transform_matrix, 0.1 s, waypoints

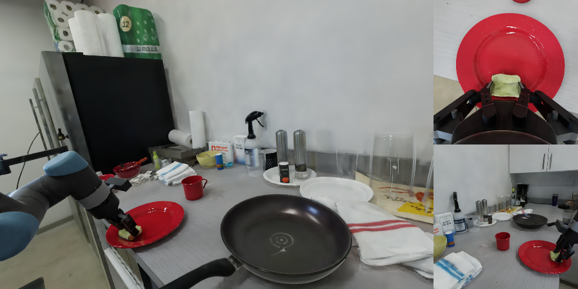R 413 90 30, 36 10 -93, 26 -97 0, 52. Camera 272 -533 392, 66 71 -22, 70 -70 -14
matrix: 0.895 0.258 0.362 0.413 0.238 -0.966 0.100 0.090 0.376 -0.003 -0.927 0.030; gripper: 0.052

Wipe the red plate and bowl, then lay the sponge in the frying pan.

matrix: 0.896 0.257 0.363 0.399 0.238 -0.967 0.096 0.090 0.376 0.001 -0.927 0.070; gripper: 0.013
